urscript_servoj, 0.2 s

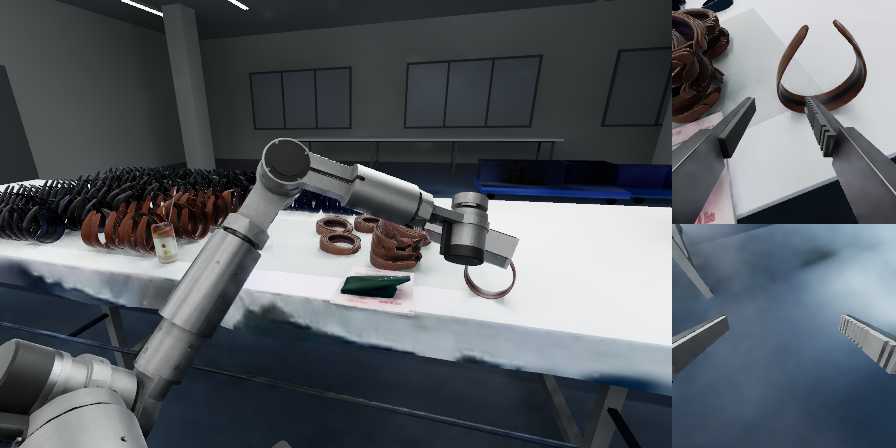R joints 112 -78 -86 -78 15 52 -9, 656 -397 -271, 75 -1 -66, 1 -100 3, 92. L joints -42 82 53 -76 -88 51 -75, 800 329 125, 74 29 -61, 22 -96 -19, 42. Torso joints 311. Base. Head 47 19. Camera 111 35 437, 64 70 -31, 73 -68 -2
servoj([1.9584, -1.3528, -1.5034, -1.3542, 0.2695, 0.9127, -0.1569]) # right
rq_move(0) # right
servoj([-0.7291, 1.4342, 0.9320, -1.3178, -1.5327, 0.8904, -1.3016]) # left
rq_move(140) # left
set_torso([0.311])
set_base([0.000, 0.000, 0.0000])
set_head([0.8161, 0.3330])

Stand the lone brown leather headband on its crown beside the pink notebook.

halt
